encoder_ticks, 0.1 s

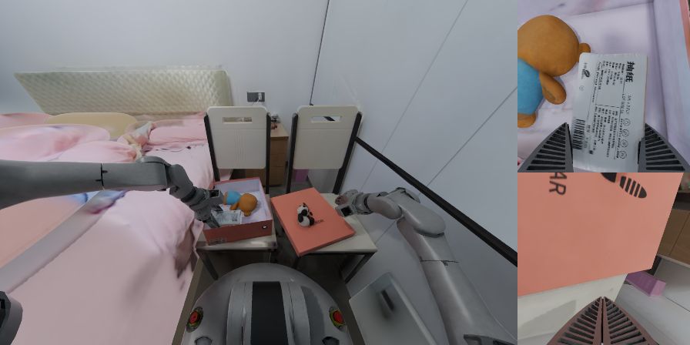R joints -59 -24 18 -113 -74 28 62, 563 -388 80, 69 -3 -73, 66 43 61, 0. L joints -41 73 115 -122 -34 41 -31, 468 209 60, 21 -27 -94, -97 -17 -17, 91. Base. Camera 44 24 653, 81 0 -59, 0 -100 0
1381,1777,2247,765,1203,2367,2759,0,1585,2883,3360,656,1657,2514,1700,91,0,0,2048

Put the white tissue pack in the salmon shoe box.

1381,1777,2247,765,1203,2367,2759,0,1603,2873,3363,672,1659,2500,1713,51,0,0,2048
